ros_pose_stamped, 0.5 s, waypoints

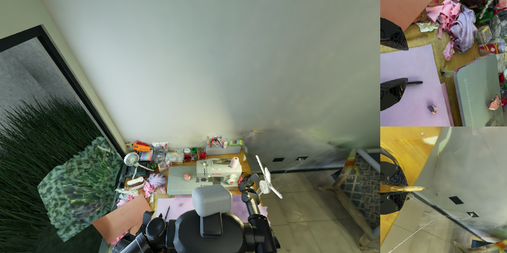R 499 -453 50, 59 -55 -59, -76 -62 -18, 7. L 167 349 101, 70 -16 -69, -22 -97 -1, 50. Camera -86 61 1338, 68 4 -73, 4 -100 -2
right_pose: {position: {x: 0.4991, y: -0.4528, z: 0.0500}, orientation: {x: 0.788, y: -0.417, z: 0.437, w: 0.120}}
right_gripper: {position: 0.0071}
left_pose: {position: {x: 0.1674, y: 0.3489, z: 0.1013}, orientation: {x: 0.914, y: -0.105, z: 0.389, w: 0.040}}
left_gripper: {position: 0.0496}

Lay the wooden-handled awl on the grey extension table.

right_pose: {position: {x: 0.4286, y: -0.3741, z: 0.0979}, orientation: {x: 0.828, y: -0.131, z: 0.536, w: 0.099}}
right_gripper: {position: 0.0000}
left_pose: {position: {x: 0.1674, y: 0.3489, z: 0.1013}, orientation: {x: 0.915, y: -0.105, z: 0.388, w: 0.040}}
left_gripper: {position: 0.0504}
